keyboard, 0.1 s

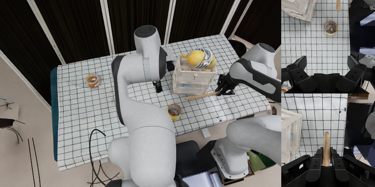R 426 878 530, -26 96 -6, 21 -1 -98, 14. L 75 737 493, 18 98 5, 23 1 -97, 85. Camera 1106, 0 86 51, 100 0 0

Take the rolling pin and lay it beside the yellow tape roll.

R> d4 f13 w4 x13
